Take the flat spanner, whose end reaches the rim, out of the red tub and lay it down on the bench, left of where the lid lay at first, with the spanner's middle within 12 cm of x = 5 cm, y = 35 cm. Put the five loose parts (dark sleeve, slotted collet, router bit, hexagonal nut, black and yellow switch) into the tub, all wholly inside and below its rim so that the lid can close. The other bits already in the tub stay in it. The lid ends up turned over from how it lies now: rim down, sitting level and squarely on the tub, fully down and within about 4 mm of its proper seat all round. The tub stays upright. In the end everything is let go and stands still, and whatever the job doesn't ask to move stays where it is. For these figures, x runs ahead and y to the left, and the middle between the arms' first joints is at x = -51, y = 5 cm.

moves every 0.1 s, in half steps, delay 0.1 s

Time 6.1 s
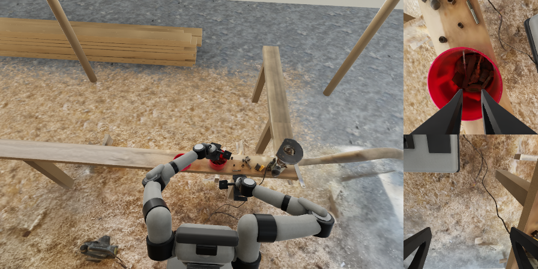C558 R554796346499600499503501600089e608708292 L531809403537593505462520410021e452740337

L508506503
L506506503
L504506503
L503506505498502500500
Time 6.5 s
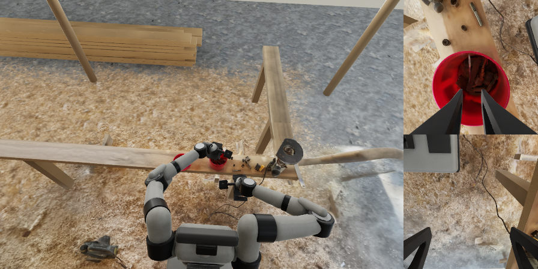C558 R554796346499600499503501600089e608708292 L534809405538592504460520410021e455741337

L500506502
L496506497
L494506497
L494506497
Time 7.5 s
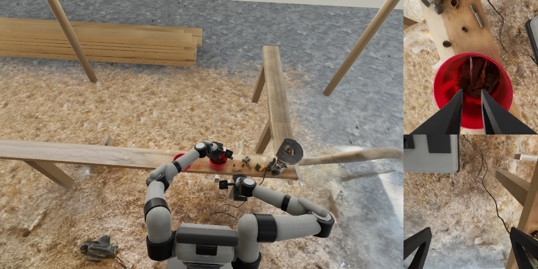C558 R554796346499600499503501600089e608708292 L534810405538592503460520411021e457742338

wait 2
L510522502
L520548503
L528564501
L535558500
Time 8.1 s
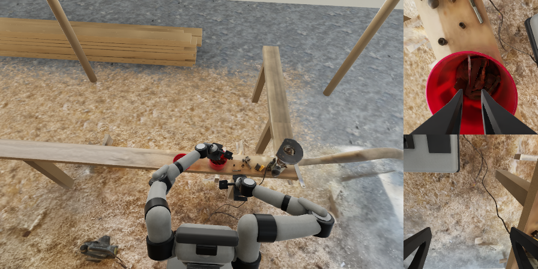C558 R554796346499600499503501600089e608708292 L535819405536593502459518410021e460744338

L530536503
L524522502
L515510505
L509504506
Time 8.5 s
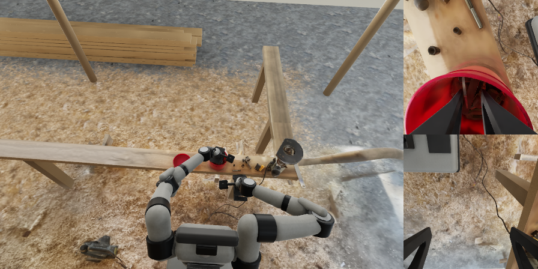C558 R554796346499600499503501600089e608708292 L539825405537593502459518411021e466746337

L505502505502500498479
L505500505502500498479
L505498505502500498492
hold
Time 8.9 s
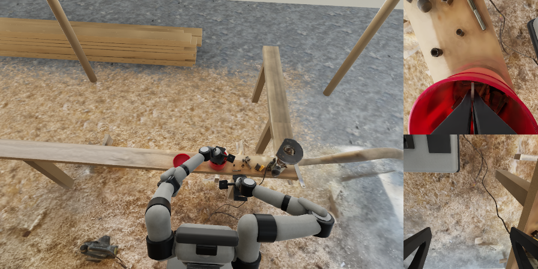C558 R554796346499600499503501600089e608708292 L539825405537593502459518411001e467747337

hold
hold
L502478502
L500454502
L504414503
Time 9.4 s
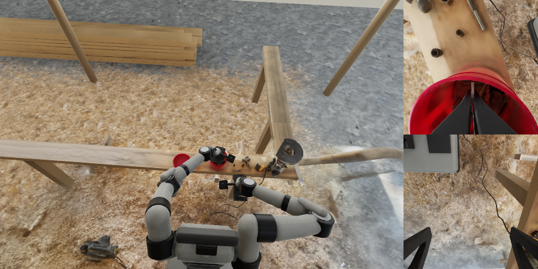C558 R554796346499600499503501600089e608708292 L540822405538592503459520411001e466745338

L499388504
L493382505
L491386503
L492434501
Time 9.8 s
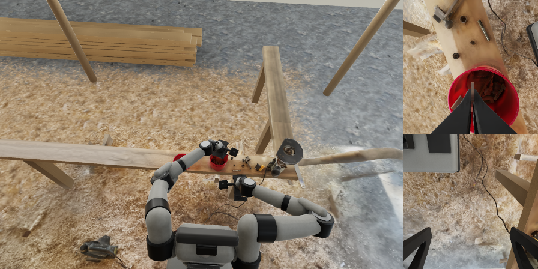C558 R554796346499600499503501600089e608708292 L541800406539592503459521411002e460739339

L494476501
L493504495
L493506495
L495502495
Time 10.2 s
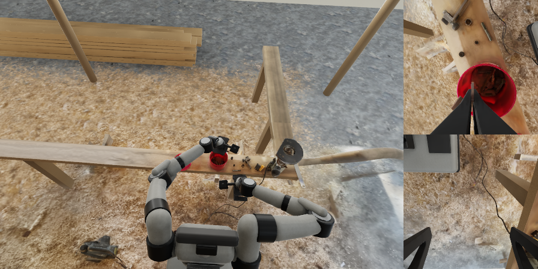C558 R554796346499600499503501600089e608708292 L541796406538592504459522412002e459736340

L497500495
L496500497
hold
hold
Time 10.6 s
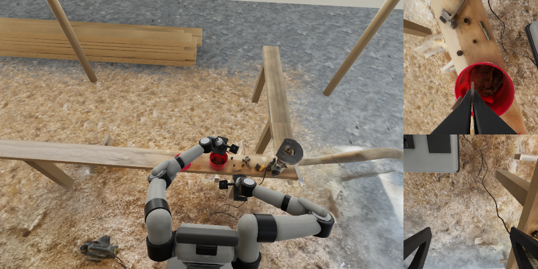C558 R554796346499600499503501600089e608708292 L540797406538592504459520411002e458736339

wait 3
L471502503503494507499
L440504506506488513499
L421506513507486517499
L418502519507486517499
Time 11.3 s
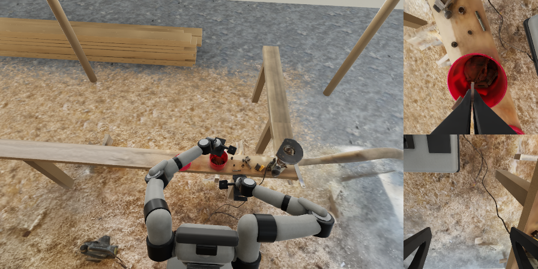C558 R554796346499600499503501600089e608708292 L531798405531595506463518409002e454734339

Re491478505 L422500517510486516499
Re489474506 L426498516510488516499
R505508533502500502500 L424502518512486516499
R506520562505498507500 L422504519511486518499
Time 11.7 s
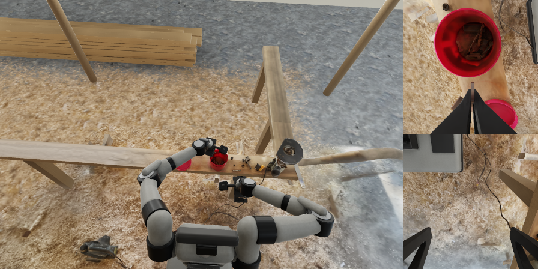C558 R554796348498600500503500600089e607707293 L516799407519597512469517406002e447731337

R511538557499500508500 L424504520511486518499
R508544548496500510460 L426506520512488516499
R504542549496500510460 L426508518512488516499
R505536554496502510460 L426512518512488516499
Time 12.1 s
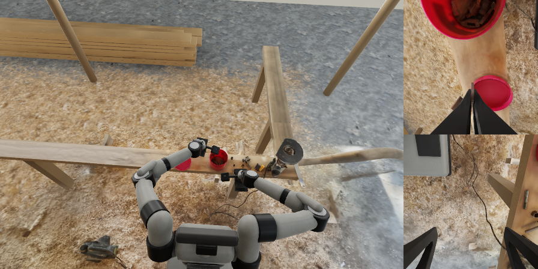C558 R557802362493600502503498600055e606712298 L502802409506598517476518405002e442729336

R504538549494500509475 L428516518510490514499
R503540553496500510491 L430518519510490514499
R503540553496500510500 L428522518510490514499
R503540553498500510500 L426528516510490514499
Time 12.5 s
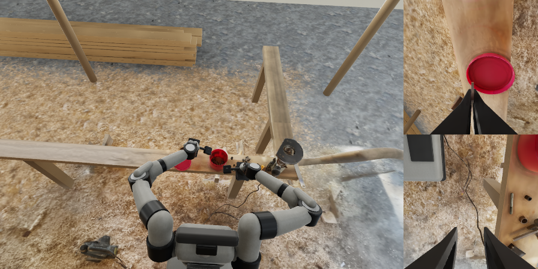C558 R559809374487599501503500600029e604720304 L489806410496597522480521404002e439729334

R501538555498498510500 L422532517510488514499
R501538553498498510500 L422534516508488513499
R499536555498500510500 L427532514508490513499
R499536557498500510500 L427532514508490515499
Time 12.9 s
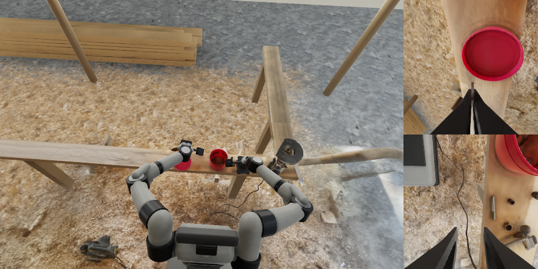C558 R561815386481598501503499600029e600728310 L475812412486596525485523404002e437730333

R499536557498498510500 L427532514508490515499
R497536556498498510500 L427530514508490513499
R496536558498498510500 L429530515510492514499
R492534558498498510500 L427530514510490514499
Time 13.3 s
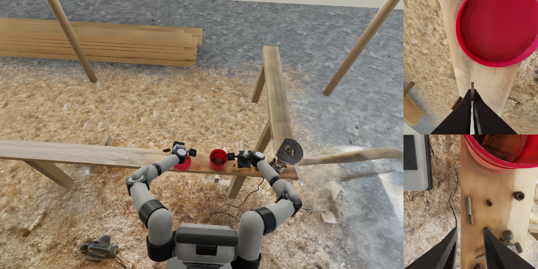C558 R564822399476597501504500600029e593735316 L462819414476593527489525404002e437733332

R487520532499498508500 L425536512508490515499
R480508509 L429538513508490515499
R482498501 L437536514508492513499
R488498500 L457542513507494507499
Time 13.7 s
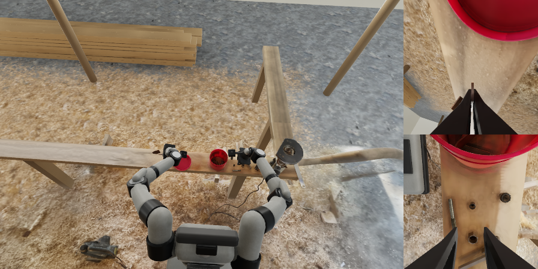C558 R564825403473596501504500600029e588739320 L446826415464589527495527404002e438738331

R490498500 L464552512505496507499
R490498500 L468550507503498507499
R491498503 L489538502
R495496503 L507524507
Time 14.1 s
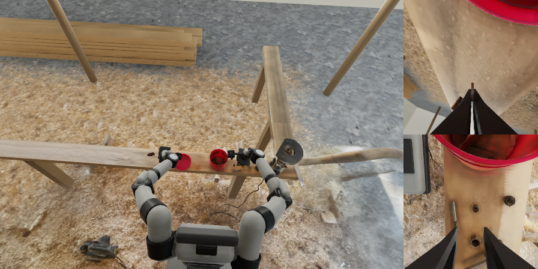C558 R563826402473596499503502600029e588739320 L439836415459587526498528404002e441743332

R497494504 L510512512504504499499
L507510509
L501506506504504501514
L499502506502502502512
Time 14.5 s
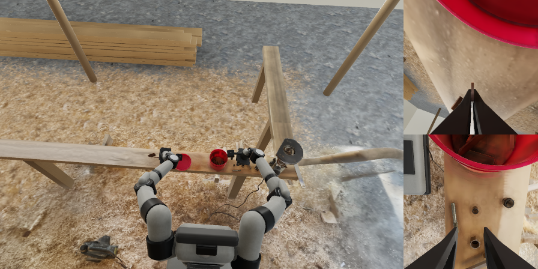C558 R563825402473596499503501600029e588739320 L440838416460587528497529404003e443745332

L501498508502502502509
L503498507
L503498507
L501498506
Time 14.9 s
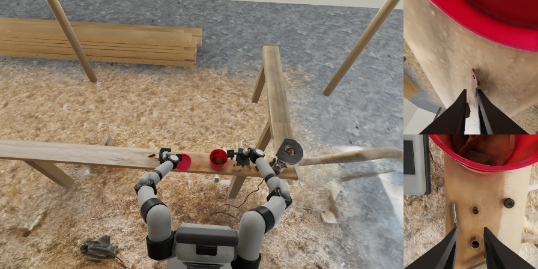C558 R563825402473596499503502600029e588739320 L440838416460587528497529404012e443745332

L506482501
L513466496
L517448495
L503448492
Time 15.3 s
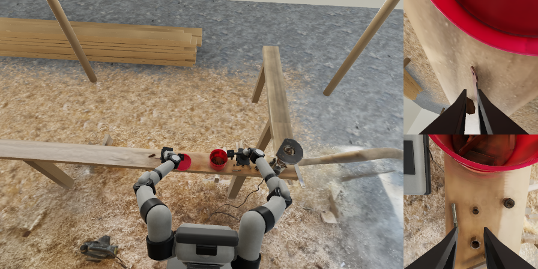C558 R563825402473596499503502600029e588739320 L445833416461587530494531405012e441743331

L491464492
L493472493
L500476490
L502478490
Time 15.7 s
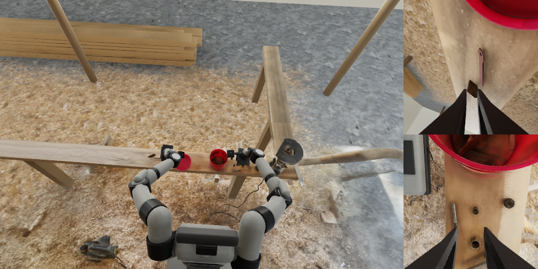C558 R563825402473596499503502600029e588739320 L444826415460587530494531405012e438738331

L499478494
L495484493
L497488493
L497490493
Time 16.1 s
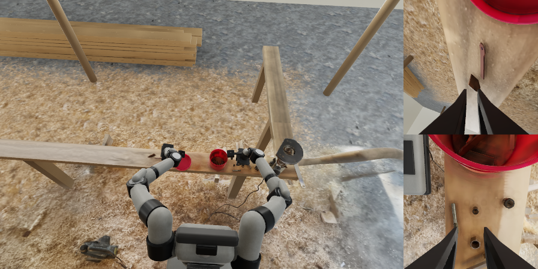C558 R563825402473596499503502600029e588739320 L445823415460586531494531405012e436736331

L499490494
L497490493
L497492491
L497496491
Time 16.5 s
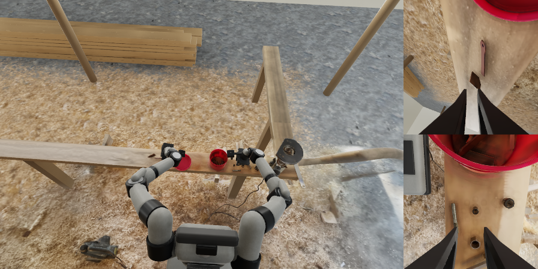C558 R563825402473596499503501600029e588739320 L445820415460586531494531405012e436735331

L497498493
L497500493
L497502493
L497502493
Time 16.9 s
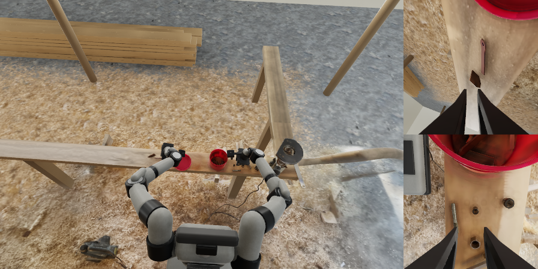C558 R563825402473596499503501600029e588739320 L445820415460587531495531405012e435734331

L497502495
hold
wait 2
R499522506
R496546510
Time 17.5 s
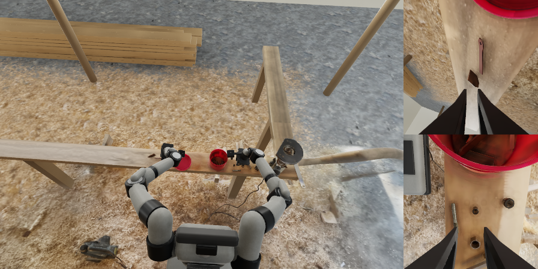C558 R563826403473596499503502600029e586740321 L445820414460587530495531405012e435734331

R490558511
R482566501
R483554495
R488536496
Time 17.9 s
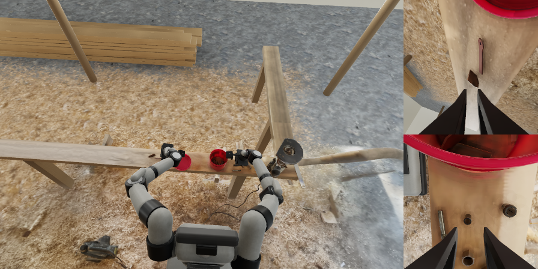C558 R561836404473596500503501600029e580744324 L445820414460587530495531405012e435734331

R494520499
R498516500
R499512496500500500471
R501510494498500500471
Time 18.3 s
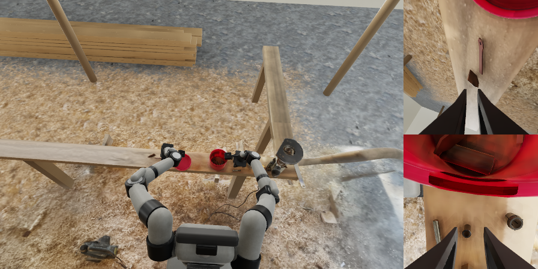C558 R560838405472596500502501600016e578746325 L445820414460587530495531405012e435734331

R503508494498500500485
R501506494498500500493
R501506496500500498493
R501506496498500498493
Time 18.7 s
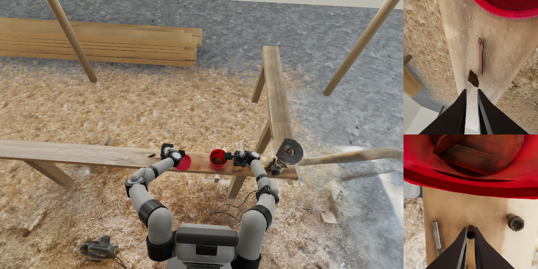C558 R560838405472596500503501600008e579745324 L445820414460587530495531405012e435734331

R505462497
R511420496499498496493
R512394500
R516378515505502495493
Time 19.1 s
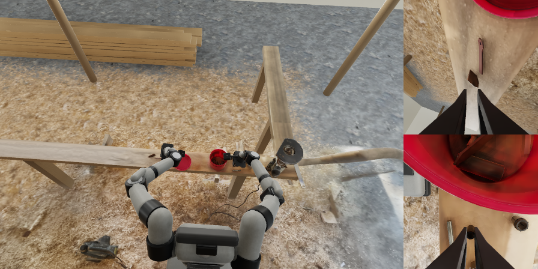C558 R559828403473596499501502600008e583741323 L445820414460587530495530405012e435734331

R480394511502502488493
R444412505499500484493
R420434507500498488493
R417448511501498492493
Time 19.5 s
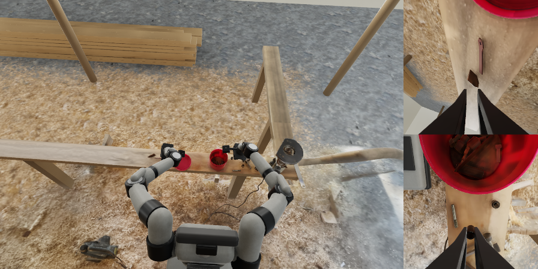C558 R553811406483599501503500600008e586732323 L445820414460587530495530405012e435734331

R430464507499498492493
R449476502499498494493
R432460507501498492493
R413444510500500490493
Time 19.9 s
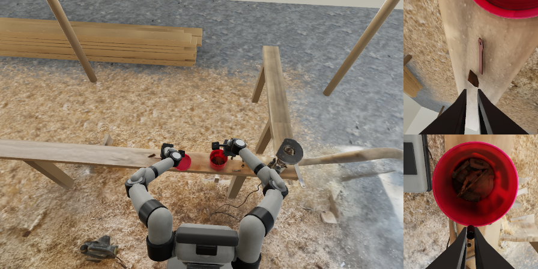C558 R542806406488599500505501600008e580729327 L445820414460587530495530405012e435734331

R430454509501496494493
R464476506
R508498499
R514506498
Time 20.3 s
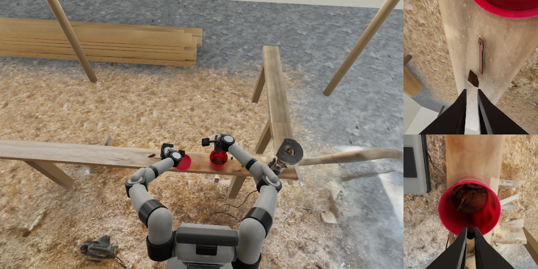C558 R531798408489599501502499600008e575726330 L445820414460587530495530405012e435734331

R509504497
R505504497
R503502496
hold
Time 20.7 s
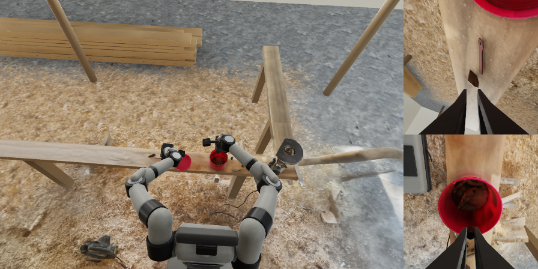C558 R532799408490600501502500600008e575726330 L445820414460587530495530405012e435734331

hold
hold
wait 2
R498530498
R496560497
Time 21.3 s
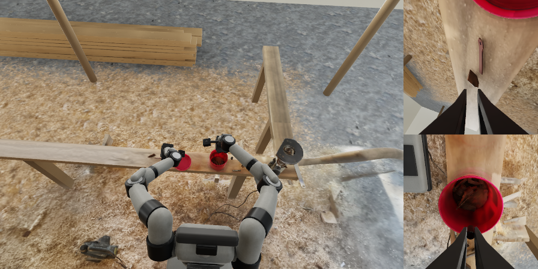C558 R533800408491600500502500600008e575727330 L445820414460587530495530405012e435734331

R493580493
R487580492
R486574498
R490560500
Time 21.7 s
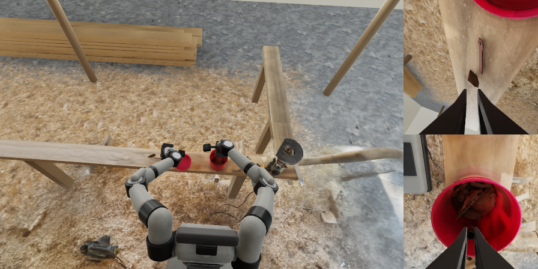C558 R533816406492600499503501600008e572734330 L445820414460587530495530405012e435734331

R490562500
R491564505
R489550504
R490532500
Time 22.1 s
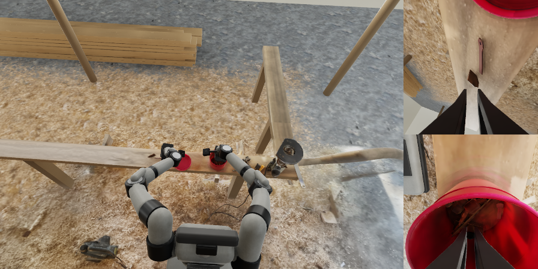C558 R533829405492600498503502600008e568740331 L445820414460587530495530405012e435734331

R489516506
R490508509504500503514
R493500507504500503511
R495500503502500502509
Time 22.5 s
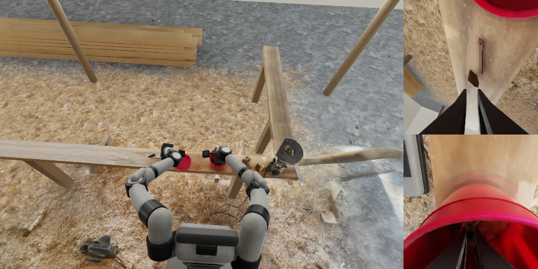C558 R532831406492600499502502600017e567742331 L445820414460587530495530405012e435734331

R495498505
R493498505
R495498505
R495456503
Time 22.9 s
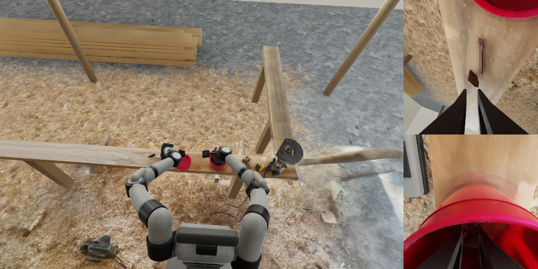C558 R532830406491600499502501600018e568741330 L445820414460587530495530405012e435734331

R498414502
R516394501502500502500
R538400500502500502500
R567448487499500504508
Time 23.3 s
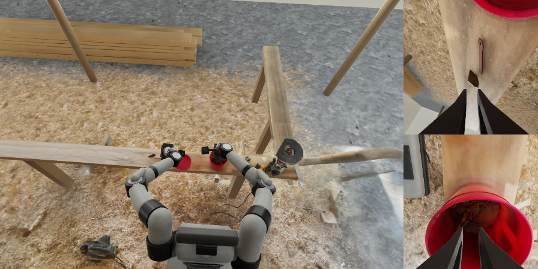C558 R532814406488599501501499600018e575735329 L445820414460587530495530405012e435734331

R581488479499498506508
R583506475499498508505
R552508480497500506500
R549502486499498508500
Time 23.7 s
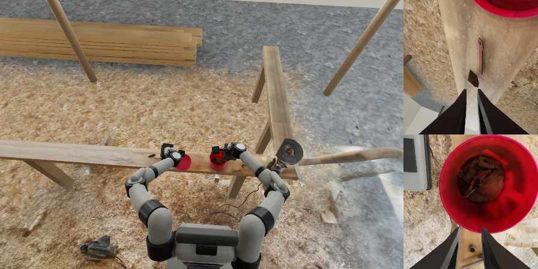C558 R548813402486599499500501600024e586731323 L445820414460587530495530405012e435734331

R551498484500496510500
R573502478498498510500
R558506483
R551508484499500506500
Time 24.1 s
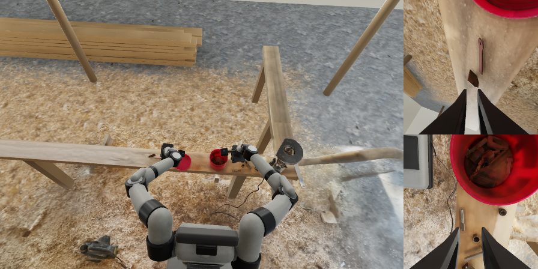C558 R558812399480598499497501600024e592730318 L445820414460587530495530405012e435734331

R552510482498496510500
R564512478498496510500
R556512483497500506500
R524524488
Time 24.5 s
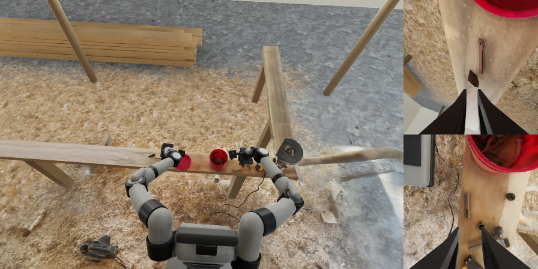C558 R568814396475597498494500600024e596731315 L445820414460587530495530405012e435734331

R501532494499500504500
R493534493
R497530495499500504500
R500522500
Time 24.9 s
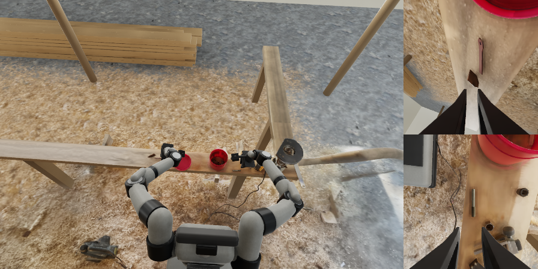C558 R568820394472596497494502600024e596733314 L445820414460587530495530405012e435734331

R500516502
R498514500
R500512502
R500510502502498502500
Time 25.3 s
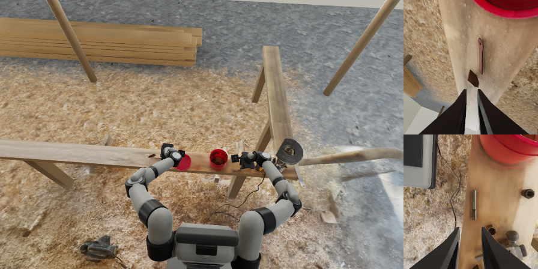C558 R568823394472596497494502600024e595735315 L445820414460587530495530405012e435734331

R500510500
R500512500
R500510500
R500504502
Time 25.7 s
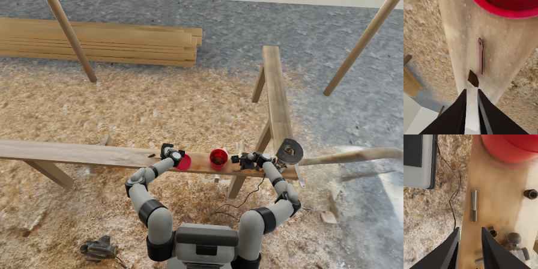C558 R568825394471596497493501600024e595736315 L445820414460587530495530405012e435734331

hold
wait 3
R493522505
R487544506
R478560500500500502500
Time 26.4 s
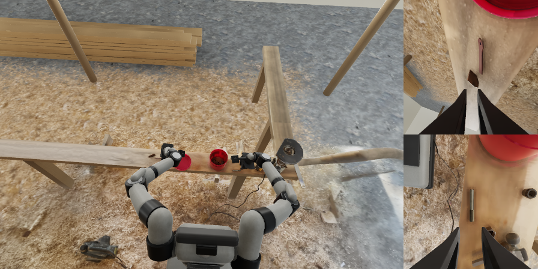C558 R568828396472596498493500600024e593739316 L445820414460587530495530405012e435734331

R474562496
R482544499
R488530500
R494516501
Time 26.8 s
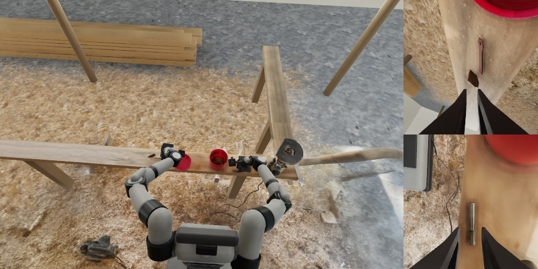C558 R565838395471596498493500600024e588744318 L445820414460587530495530405012e435734331

R496510501
R498508500
R498506500
R498504500
